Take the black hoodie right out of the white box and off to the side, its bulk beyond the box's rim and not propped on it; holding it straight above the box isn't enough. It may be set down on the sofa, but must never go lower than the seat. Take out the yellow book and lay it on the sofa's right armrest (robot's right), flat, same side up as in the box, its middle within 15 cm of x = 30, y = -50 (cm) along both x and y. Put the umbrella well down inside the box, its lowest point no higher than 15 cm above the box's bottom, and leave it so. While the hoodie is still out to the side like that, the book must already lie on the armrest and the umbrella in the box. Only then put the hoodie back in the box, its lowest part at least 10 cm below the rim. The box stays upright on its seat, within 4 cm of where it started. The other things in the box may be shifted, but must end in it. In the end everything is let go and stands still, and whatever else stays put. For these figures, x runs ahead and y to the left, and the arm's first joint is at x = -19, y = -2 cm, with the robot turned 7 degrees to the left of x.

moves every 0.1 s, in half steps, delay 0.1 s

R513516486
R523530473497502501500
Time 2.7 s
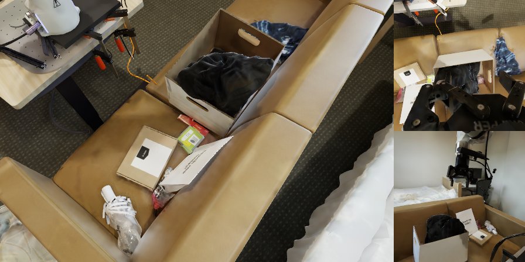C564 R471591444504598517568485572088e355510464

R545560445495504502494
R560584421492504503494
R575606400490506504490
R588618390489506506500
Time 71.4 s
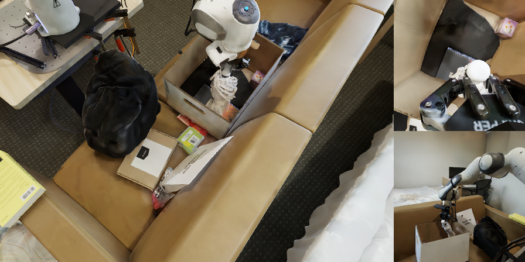C564 R524690406498595530598508480026e430562418

R533562549502496494490
R535554567502496494490
R535550576
R531552576
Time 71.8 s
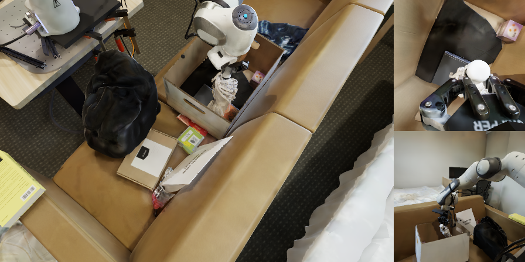C564 R527697414499596530598507483026e433567420

R528560573
R524568571
R521576568
R519586562
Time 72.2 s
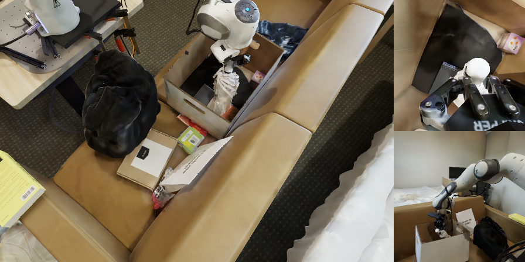C564 R529702425499596529598506484026e435570424

R515594556
R515598548
R515600541504504500490
R513594531
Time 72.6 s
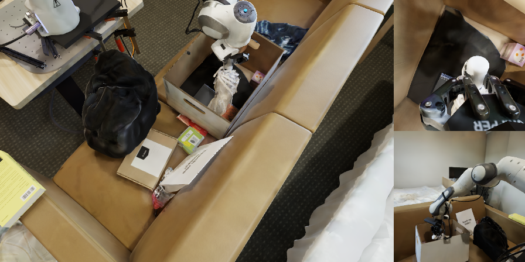C564 R530711434499596530599506484026e438575427

R514590523
R512584518
R512582514
R510578513
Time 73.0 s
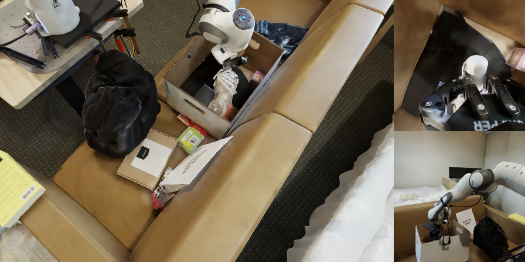C564 R530719437499595530599506484026e440583429

R511574511
R510560507
R510546502
R509536499
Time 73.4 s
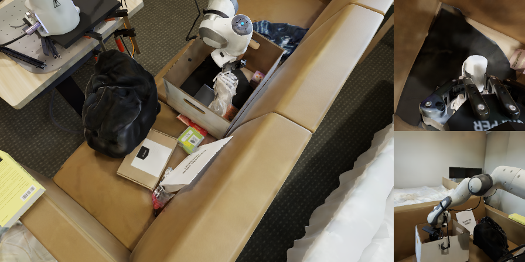C564 R531725439499595531599506484026e440588430

R508528497
R508524497
R505516498
R504508502
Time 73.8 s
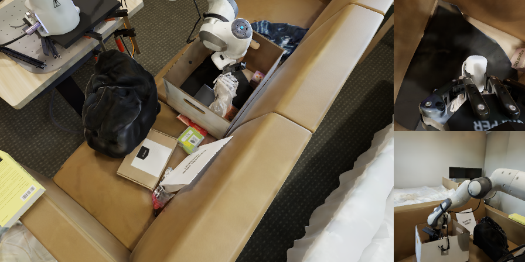C564 R532728439500595531598506482026e440591430

hold
hold
hold
R497498501500498500532
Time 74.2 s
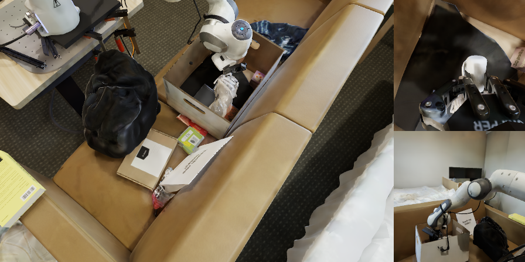C564 R532729439500595531598506482026e440592430

R497498501500500500532
R497498501500500500532
R497498501500500500524
R499498502500500500514
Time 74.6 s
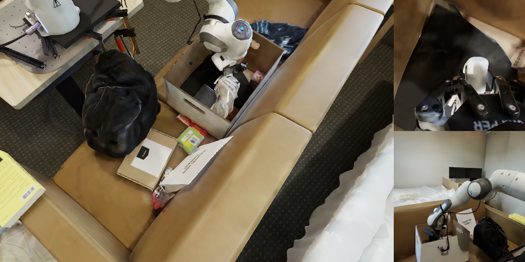C564 R532729439500595531598506482047e440593430

R499498502500500500505
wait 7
R500474496
R499450491
R499410482
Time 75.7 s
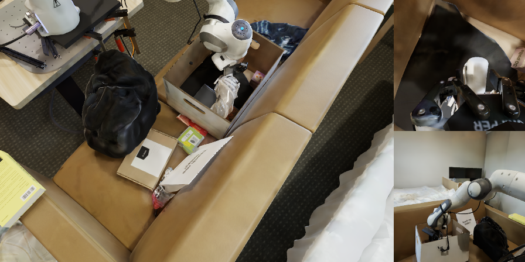C564 R533728439500595530598505482057e440590430

R495376476
R487350470
R475336467502498505500
R466324462502492505500
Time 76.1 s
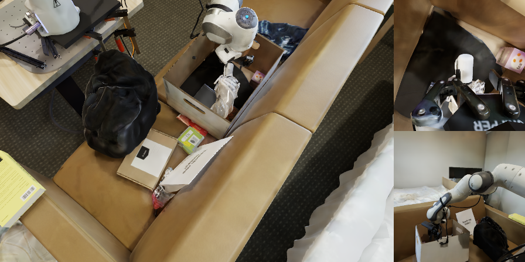C564 R537711434503596529598503482057e439579429

R457316458499488506500
R455312453499484506500
R454310450498480504500
R452314449498478504500
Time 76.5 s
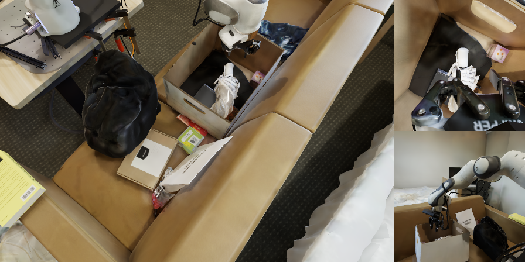C564 R536685427501596528599503486057e433562427

R450318448497476503500
R437336449495470502500
R428350450496466500500
R408374450494458499500
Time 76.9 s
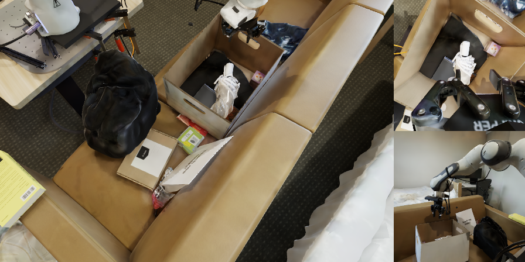C564 R531659418498597525600503498057e425547426

R394392448492452499500
R370416447489444500500
R353432448487438499500
R329452451484430497500
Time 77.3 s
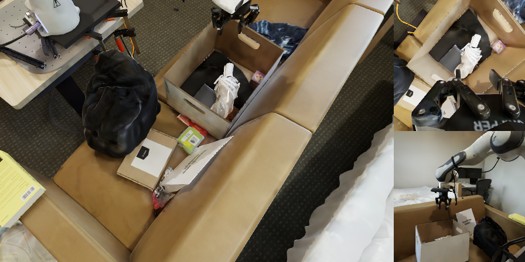C564 R518646409494598518598502522057e415535427

R312466450483424495500
R303478451481420494500
R295484450480418491500
R295486452480418491500
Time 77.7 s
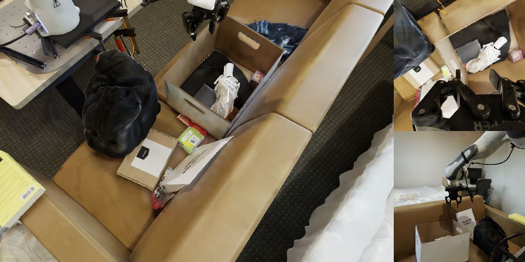C564 R494643400491599507583504556057e400522432

R295484452478418491500
R295482450478416491500
R298480449476416490500
R301478446476416490500
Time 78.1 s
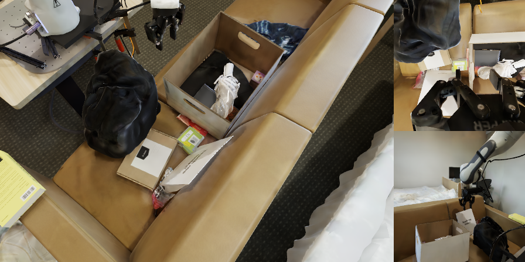C564 R466644392494600495554508584057e383513441

R304476445476416490500
R321476450476422490500
R341474454478430491500
R380474466482444490500
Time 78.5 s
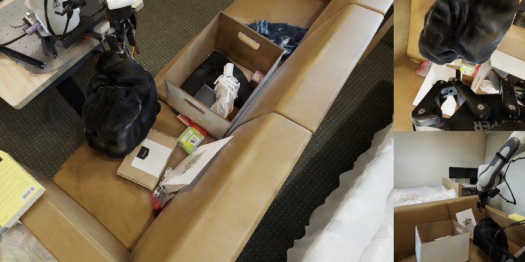C564 R439644384501599485519515597057e368509453

R413476474486456492500e417502552
R452476484490472493500
R482478490492482494500
R502480494493488495500
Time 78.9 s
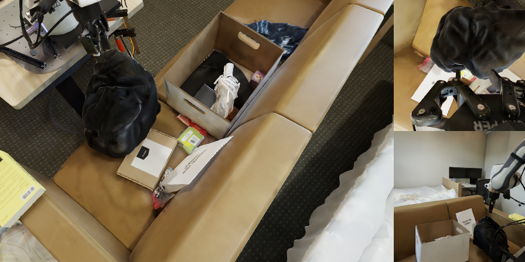C564 R428643381506598481505519598057e359509458

R509482495495492496500
R508482492497494497500
R507482490497494497500
R505484489497496497500
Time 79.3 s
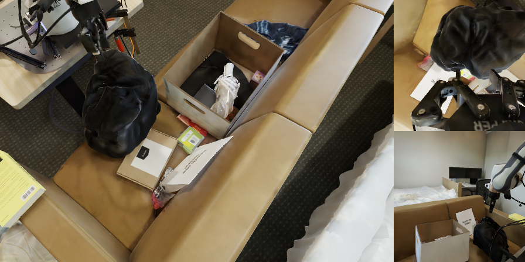C564 R428642381507598480502520598057e358509459

R503488493
R502494496
hold
hold
